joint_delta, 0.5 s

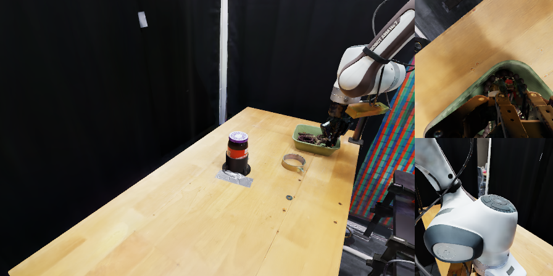R joints -14 14 -9 -142 10 155 1, 428 -190 57, -1 2 -100, 56 83 1, 17. Camera 357 658 484, 55 -67 -50, -78 -63 -1

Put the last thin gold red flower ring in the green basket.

R498520501517497514502483
